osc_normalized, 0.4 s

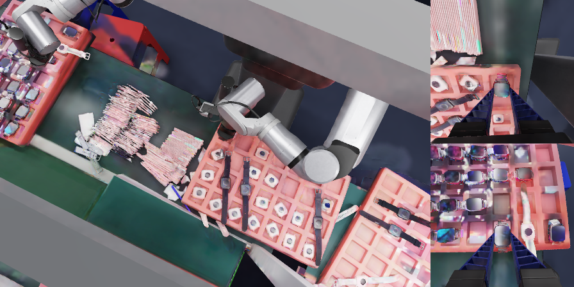R 232 -773 100, 3 -50 -86, -100 -4 -2, 35. L 196 -55 79, 5 -9 -99, -100 1 -5, 36. Camera 453 14 1086, -19 -9 -98, -42 91 0

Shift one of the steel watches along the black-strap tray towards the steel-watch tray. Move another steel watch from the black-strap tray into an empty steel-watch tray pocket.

[-0.004, 0.001, -0.126, 0.003, 0.002, -0.001, 0.48, 0.001, 0.001, -0.076, 0.000, 0.000, 0.000, 0.48]
